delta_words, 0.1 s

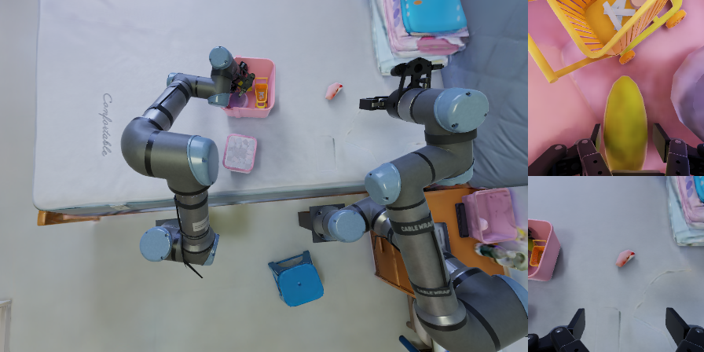R 368 666 321, -2 88 47, 100 -2 9, 88. L -63 1063 586, 17 96 23, -54 29 -79, 61. Camera 1091, 4 99 14, 100 -4 0

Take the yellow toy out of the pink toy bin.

L right 1 down 4 tipaway 0 close 40
